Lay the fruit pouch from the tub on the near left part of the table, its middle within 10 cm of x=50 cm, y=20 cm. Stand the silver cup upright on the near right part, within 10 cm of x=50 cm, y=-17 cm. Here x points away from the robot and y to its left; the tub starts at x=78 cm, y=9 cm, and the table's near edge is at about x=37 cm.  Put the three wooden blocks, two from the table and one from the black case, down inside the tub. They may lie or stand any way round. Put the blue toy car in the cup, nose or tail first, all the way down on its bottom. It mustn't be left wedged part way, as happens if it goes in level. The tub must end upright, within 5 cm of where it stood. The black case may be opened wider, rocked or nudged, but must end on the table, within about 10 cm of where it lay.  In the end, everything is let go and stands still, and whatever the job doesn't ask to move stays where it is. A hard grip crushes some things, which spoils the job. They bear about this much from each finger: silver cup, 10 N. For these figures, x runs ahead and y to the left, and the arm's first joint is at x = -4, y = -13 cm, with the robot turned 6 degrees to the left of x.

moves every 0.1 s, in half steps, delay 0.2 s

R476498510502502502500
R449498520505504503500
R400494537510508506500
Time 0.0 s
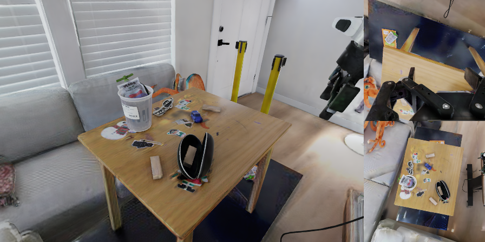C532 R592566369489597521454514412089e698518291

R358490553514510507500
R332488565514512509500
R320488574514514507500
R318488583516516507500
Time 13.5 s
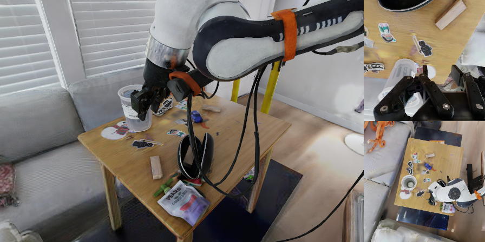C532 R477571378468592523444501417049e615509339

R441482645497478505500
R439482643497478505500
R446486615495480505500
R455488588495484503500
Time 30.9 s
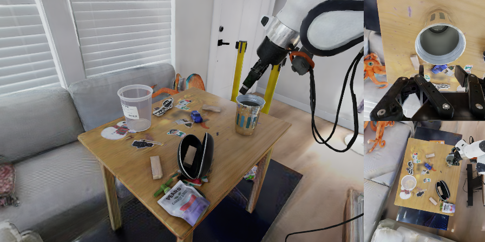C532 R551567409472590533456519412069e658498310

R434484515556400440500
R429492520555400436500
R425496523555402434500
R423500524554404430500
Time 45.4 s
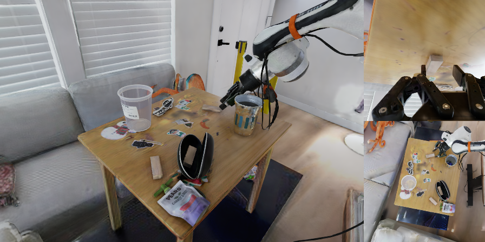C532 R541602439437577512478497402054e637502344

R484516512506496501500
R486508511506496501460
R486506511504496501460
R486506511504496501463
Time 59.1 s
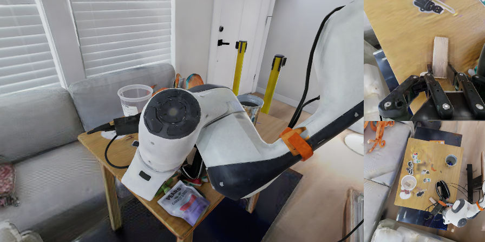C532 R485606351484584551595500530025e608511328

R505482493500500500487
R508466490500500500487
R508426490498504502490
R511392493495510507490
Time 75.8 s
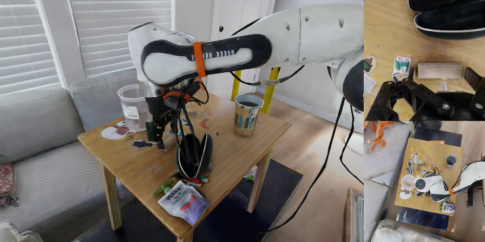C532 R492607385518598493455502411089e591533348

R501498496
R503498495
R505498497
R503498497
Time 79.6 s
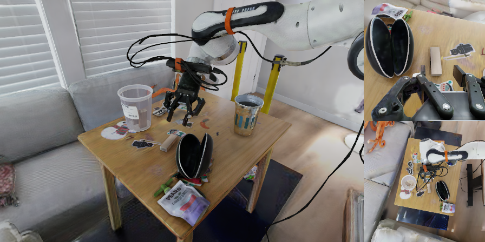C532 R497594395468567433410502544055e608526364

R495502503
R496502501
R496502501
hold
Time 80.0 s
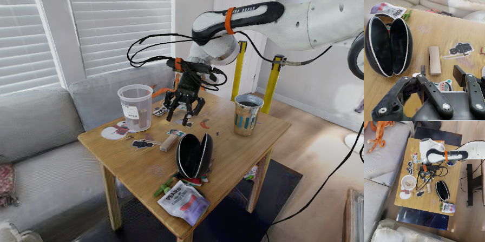C532 R496595395467567433411501545055e608526364

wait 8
R497520495500502502500
R494538485502504502500
R493554477
R493562469
R495552470
R496542474
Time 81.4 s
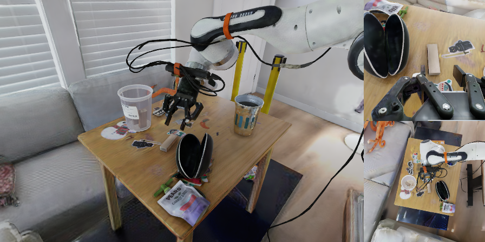C532 R494601393466567434411500546055e607526363

R500524484
R504510491
R505502495500500500460
R505498497500500500460
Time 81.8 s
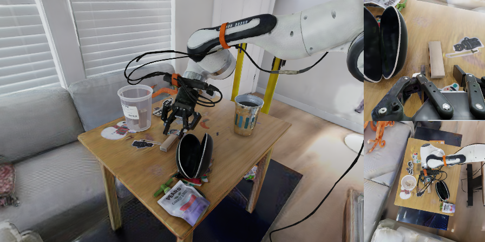C532 R493606391466567434411501546055e606526362

R505498497500500500461
R505498497500500500471
R505500497500500500482
R505500497500500500488
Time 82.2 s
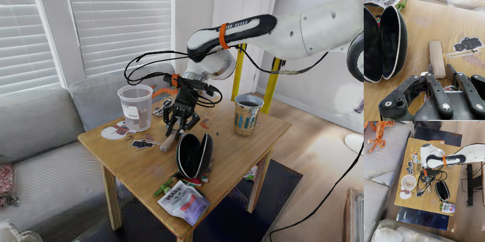C532 R493606391466567434411501546025e606526362

R509484504500500500488
R513468513500500500488
R528448516505500511490
R543432517509500521490
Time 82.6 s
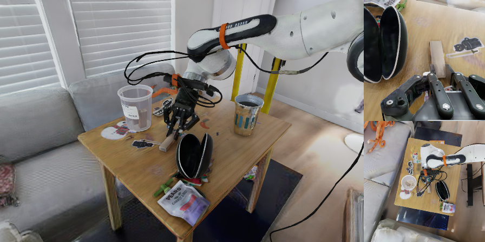C532 R494606391466567434412500547025e607525362

R547422510527492539490
R546420502545488551490
R517392502566472546490
R490368502582462537490
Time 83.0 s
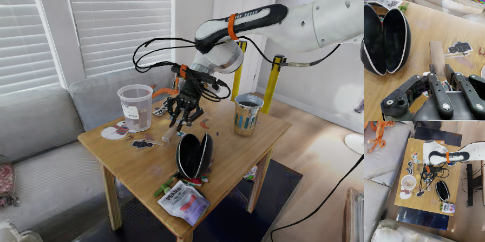C532 R496597395456567440412480543025e612519358

R465346510594452524490
R447338518599446518490
R435342529599440512490
R426352544598438506490
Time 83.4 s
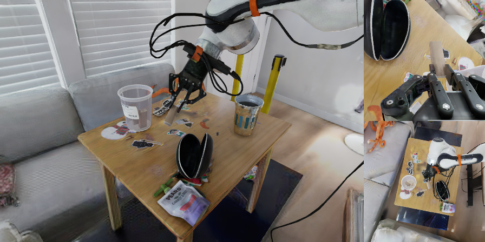C532 R494576396453580463412453509025e619510349

R409386560597436502490
R393414572596436498490
R371462583595436495490
R355498593595436493490
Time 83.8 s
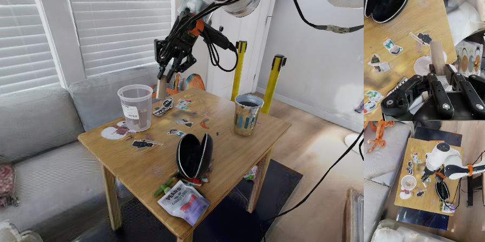C532 R484554400457590493420458458025e615511345

R366516586580448492490
R384520576566458493490
R421510559542474495490
R453498546526486498490
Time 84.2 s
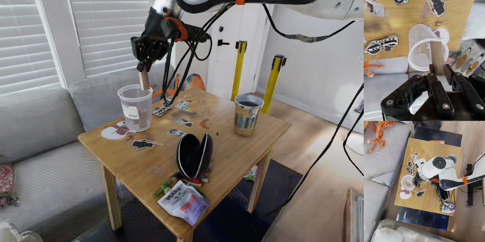C532 R467554408459589517436485425025e603520347

R477488536516496498490
R490488529510500500490
R495490522508500498490
R498496517507500496490
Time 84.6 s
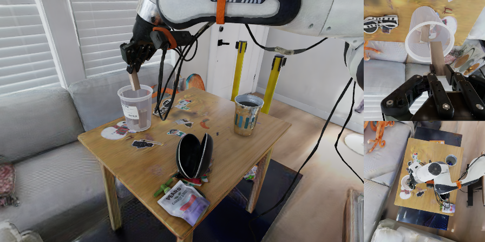C532 R462555412457588522441491420025e596527349

R497496515505500497490
R496494509
R497490505
R500490502
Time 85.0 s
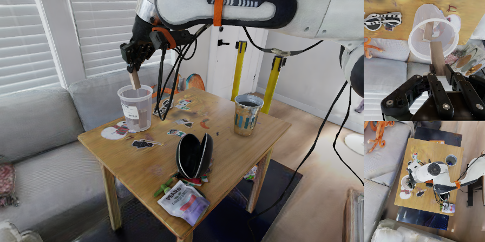C532 R462555414459588524441494420025e595529349

R502492500
R504496499
hold
hold
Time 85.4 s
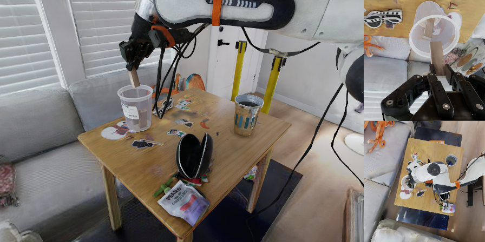C532 R461554414458587525441494420025e594530350

hold
hold
hold
hold
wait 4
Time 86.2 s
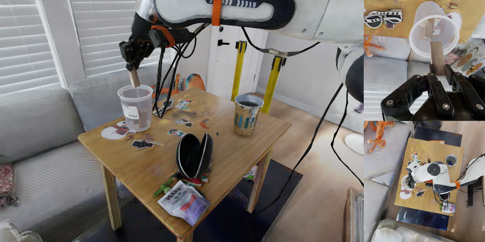C532 R461554414458588525441494420025e594530350

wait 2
R502496500
R500510500
R500524500496500499490
R496550501493500497490
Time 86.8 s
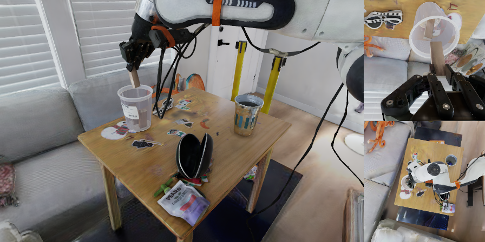C532 R462555414459588524441495420025e594530350

R494570501489498496490
R488580503487498497490
R482584502485498499490
R476576501488498503490
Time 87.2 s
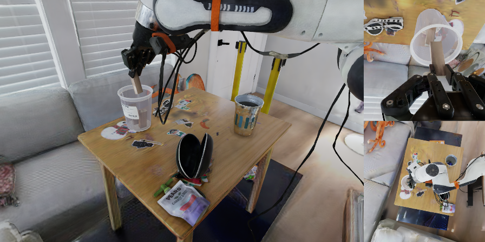C532 R463563414463590522440495420025e594530350

R471568500489498505490
R469562499491496504490
R469556499491496504490
R467554499491498506490
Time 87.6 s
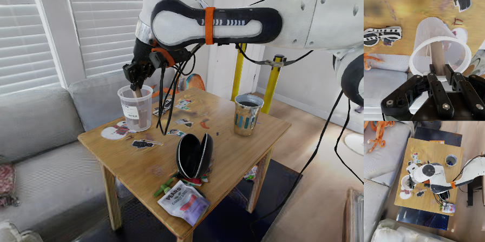C532 R462573414465592518440493420025e593532351

R466554502491498506490
R467546501491498506490
R470536503493498506490
R472520504494498508490
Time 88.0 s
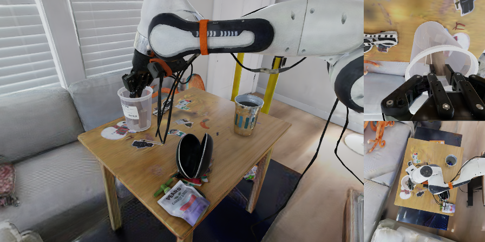C532 R461581413466593516441492420025e592535352

R474508504495498507490
R474502504496498509490
R474500504496498509490
R476500503495500507514
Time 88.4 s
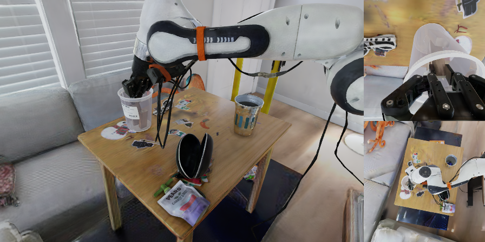C532 R461584413466593515441492420025e591536352

R478502503495500507508
R479500505495500507508
R482498504497500505500
R488496503
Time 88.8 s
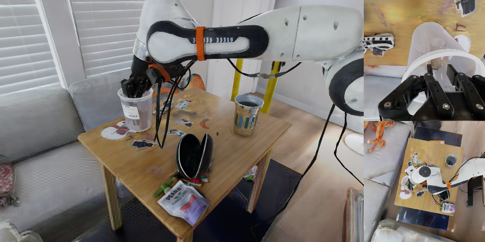C532 R459584413465593514441489420032e591537353

R494494501
R500496498
R503496497
R505498497
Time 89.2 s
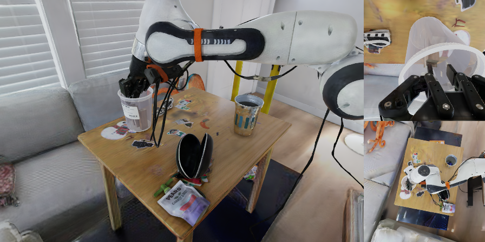C532 R457584414463592513442488420032e590540354

R507500496
R505502497
R505502497
R503502497
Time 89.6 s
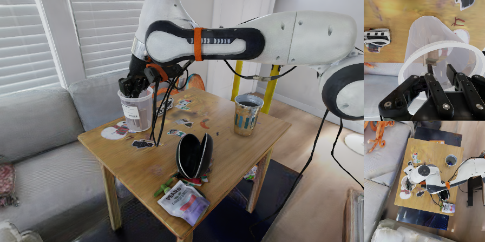C532 R457584414463592513442488420032e589540354

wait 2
R506484499502500502500
R510466498
R516434498507500503500
R524404499509502504500
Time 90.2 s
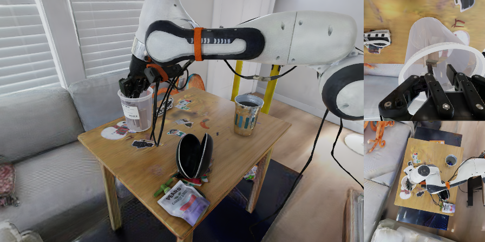C532 R457583414463592513442488420032e590539354

R541386493513502503500
R557378487517504504500
R593398468514504499540
R625418453510504498540
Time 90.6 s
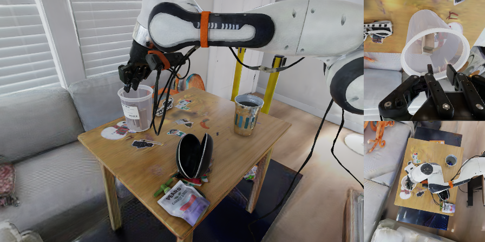C532 R459568414459590516442488419032e594532352

R649436443507504496540
R666448437505506497540
R651466445505506497534
R630480452503504497525
